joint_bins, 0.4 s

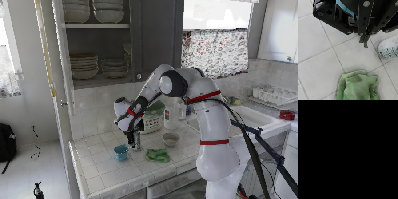R joints 7 28 5 -111 -24 137 -34, 610 82 287, 3 -25 -97, 89 -44 14, 4. Camera -382 548 995, 81 -48 -34, -51 -86 0

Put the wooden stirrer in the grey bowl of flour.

127 106 131 131 138 104 117 0
